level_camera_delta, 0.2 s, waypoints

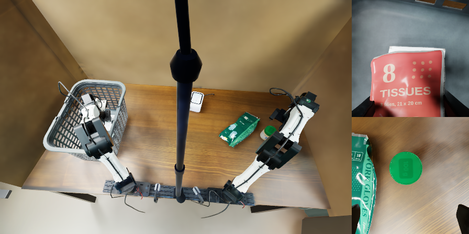R 575 772 455, 18 96 21, 74 1 -67, 101. L -422 883 556, -5 92 40, 99 1 11, 50. Camera 979, 1 84 54, 100 -1 0

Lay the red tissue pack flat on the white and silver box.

R500500500499500500501 L502512499501501498496
